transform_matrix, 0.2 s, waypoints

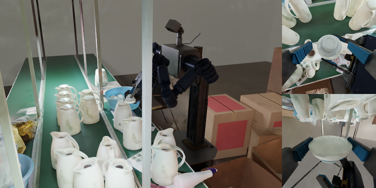R 468 195 285, 62 78 0, -78 62 1, 77. L 462 201 336, 55 -14 -82, -25 -97 0, 81. Camera 950 1741 926, -32 -88 -34, -94 34 0
right matrix: -0.005 -0.783 0.622 0.468 0.006 0.622 0.783 0.195 -1.000 0.008 0.002 0.285; gripper: 0.077
left matrix: 0.797 -0.251 0.549 0.462 -0.208 -0.968 -0.141 0.201 0.566 -0.002 -0.824 0.336; gripper: 0.081

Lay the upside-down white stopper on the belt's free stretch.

right matrix: -0.004 -0.783 0.622 0.467 0.006 0.622 0.783 0.195 -1.000 0.007 0.002 0.285; gripper: 0.037
left matrix: 0.798 -0.254 0.546 0.464 -0.210 -0.967 -0.144 0.200 0.565 0.000 -0.825 0.332; gripper: 0.080
